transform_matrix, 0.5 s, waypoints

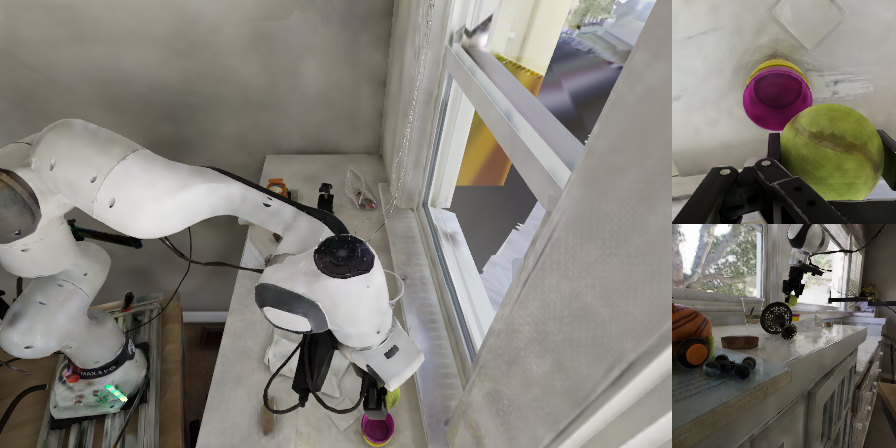R 543 -366 110, 18 -9 -98, 43 90 0, 62. Camera 375 -617 753, 24 71 -66, 95 -32 0
matrix: -0.884 0.429 0.184 0.543 0.419 0.903 -0.091 -0.366 -0.206 -0.004 -0.979 0.110; gripper: 0.062

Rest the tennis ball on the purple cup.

matrix: -0.884 0.430 0.182 0.533 0.421 0.903 -0.089 -0.393 -0.203 -0.002 -0.979 0.089; gripper: 0.022
